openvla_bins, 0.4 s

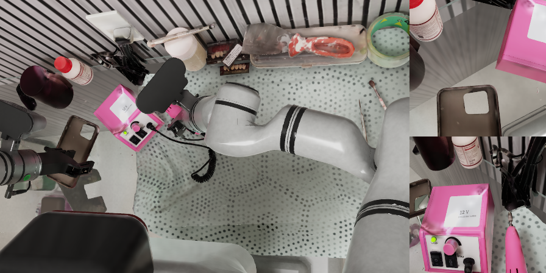R -49 -42 883, -27 -4 96, 63 -76 14, 29. L -261 49 906, 34 -1 94, 85 43 -30, 44. Camera 855, -26 -14 -96

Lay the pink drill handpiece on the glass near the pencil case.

117 119 126 125 106 125 64 140 119 125 147 140 141 173
